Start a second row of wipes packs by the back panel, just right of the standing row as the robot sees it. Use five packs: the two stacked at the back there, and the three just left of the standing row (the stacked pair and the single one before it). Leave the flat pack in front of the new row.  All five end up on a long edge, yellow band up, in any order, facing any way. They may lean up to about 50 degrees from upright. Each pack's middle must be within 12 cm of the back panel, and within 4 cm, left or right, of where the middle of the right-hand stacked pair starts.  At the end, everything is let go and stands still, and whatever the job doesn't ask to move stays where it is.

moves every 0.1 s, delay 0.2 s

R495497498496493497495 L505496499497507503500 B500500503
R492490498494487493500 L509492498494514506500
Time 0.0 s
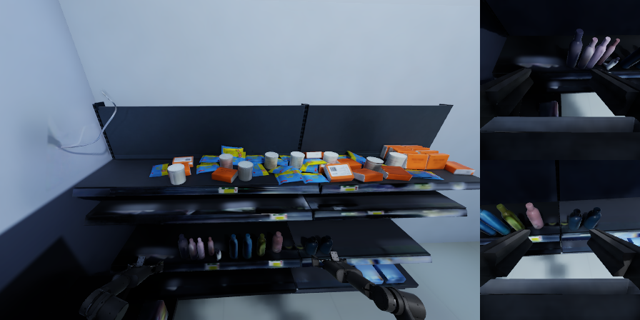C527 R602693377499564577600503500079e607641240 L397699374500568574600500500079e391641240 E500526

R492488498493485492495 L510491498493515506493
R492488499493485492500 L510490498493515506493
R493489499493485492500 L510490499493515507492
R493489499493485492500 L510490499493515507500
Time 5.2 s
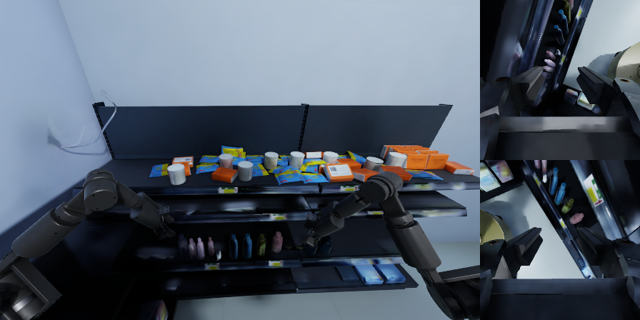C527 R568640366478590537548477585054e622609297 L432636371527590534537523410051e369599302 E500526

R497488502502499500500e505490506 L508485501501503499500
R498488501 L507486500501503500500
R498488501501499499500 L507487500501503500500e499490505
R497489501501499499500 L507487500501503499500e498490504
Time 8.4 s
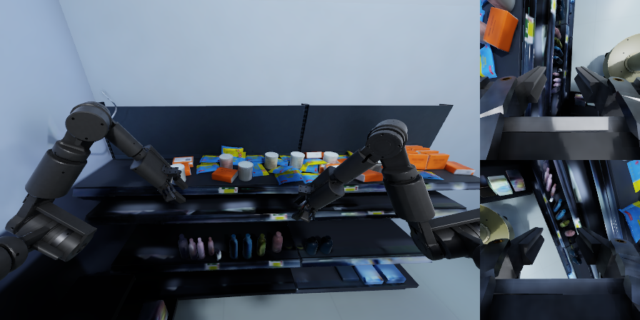C527 R551604363474588539531469590050e615582313 L451593371537588530508529405045e385571318 E500526

R497488501502499499500 L508486500501503500500
R496488501 L507487500501503499500
R496489501501499500500 L507487500501503499500
R497489501 L507487500501503499500
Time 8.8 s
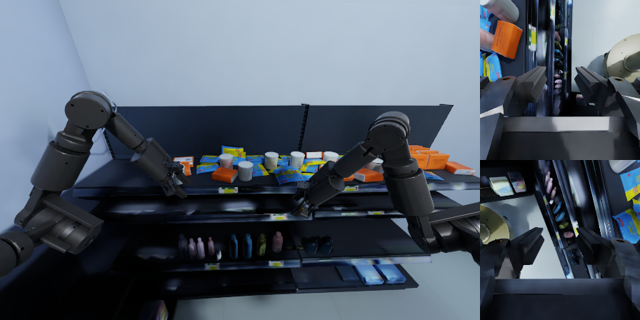C527 R549598362473588540529468590050e613578315 L453587371538588529504530405045e390567319 E500526

R497488502502499500500 L507486500501503499500e515495502
R496488502 L507486500501503500500e517495502
R496488501502499500500 L507486501502503500500
R497488501 L507487500502503499500
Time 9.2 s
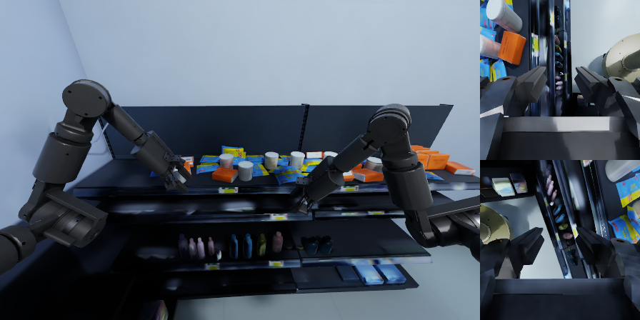C527 R547594362472587540527467591050e611575316 L456581371539588528500530405045e394564320 E500526

R497488501501499500500 L507487500501503499500
R496488501 L507487500501503499500
R496489501502499499500 L507487500501503499500
R496489501 L507487501501503499500e517491500
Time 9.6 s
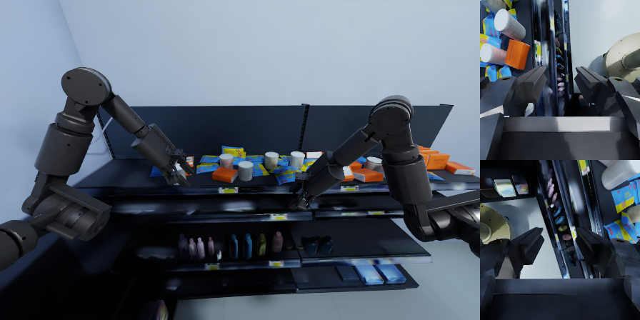C527 R545590361471587540525467591050e609572317 L458576371541587528497532405045e398560320 E500526

R497486502502499500500 L507485501501503500500e512487500
R497487502 L507485500500503500500
R497487501501500500495 L507485500501503499495
R496486501501499500495 L507485500501503499495
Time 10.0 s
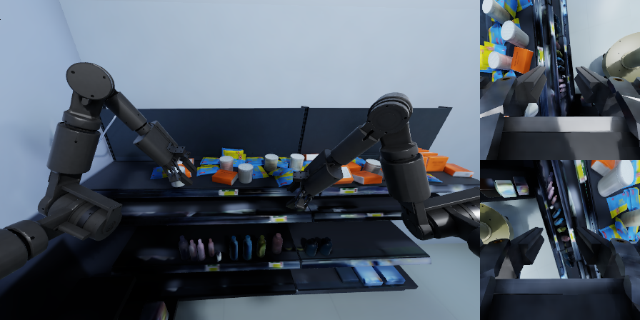C526 R539588362471587540521465591050e604569319 L456574371541587527494532405045e401559320 E500526

R496488501e504486499 L506486501501503499500e489483501
R497486501502499500500e505484499 L507484501501503499500e484481501
R497487501 L507485500501503500500
R497488501502499500500 L506486500501503500500
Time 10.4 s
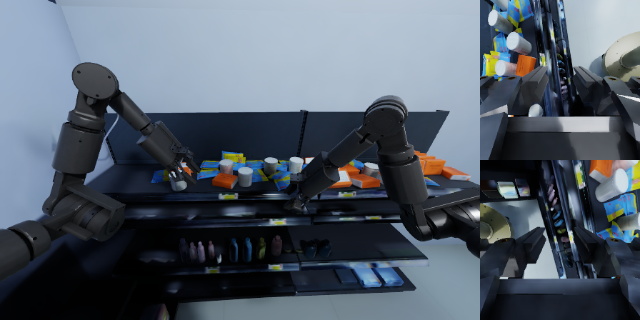C525 R542594364470587540519464591045e608576321 L463579374543586527491534406039e408565322 E500526

R496486502 L504491500500503497500
R496485502501499500500 L503496500500502495500
R496487501 L502499500500502495500
R496488501502499500500 L501499500500502495500
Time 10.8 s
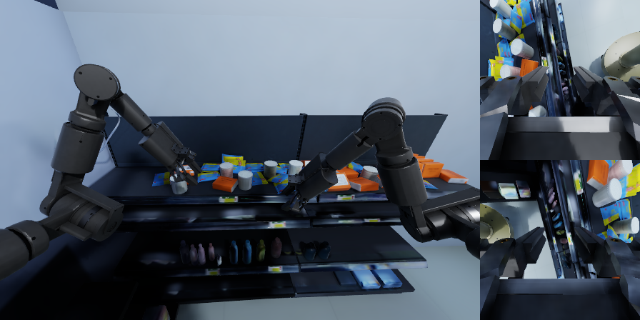C527 R538594362469586540517463591045e606575319 L463579372545586525488534407039e404564321 E500526

R497489501 L501499501500502496500
R498490501 L502499501500502496500
R498492501501500500500 L502498500500501497500
R498493502 L501498500500501497500
